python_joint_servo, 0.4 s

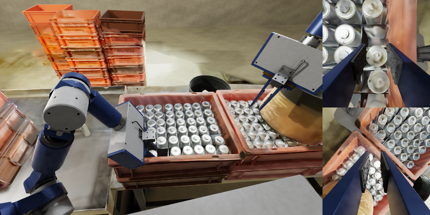R joints 21 34 7 -91 118 106 -81, 379 -356 411, -6 27 -96, 82 56 11, 16. L joints -124 -116 146 -109 -35 120 11, 356 -34 273, -5 -44 -90, -99 12 -1, 31. Torso joints 548. Base. Head -11 46. Camera 118 -11 721, 69 -14 -71, -20 -98 1
right.servo_j([0.364, 0.597, 0.121, -1.595, 2.059, 1.843, -1.412])
right.gripper.move(0.016)
left.servo_j([-2.169, -2.024, 2.540, -1.902, -0.609, 2.097, 0.185])
left.gripper.move(0.031)
torso.move(0.548)
base.move(0.000, 0.000, 0.000)
head.move(-0.201, 0.797)

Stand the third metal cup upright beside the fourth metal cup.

right.gripper.move(0.015)
left.servo_j([-2.212, -2.059, 2.506, -1.902, -0.638, 2.141, 0.162])
left.gripper.move(0.025)
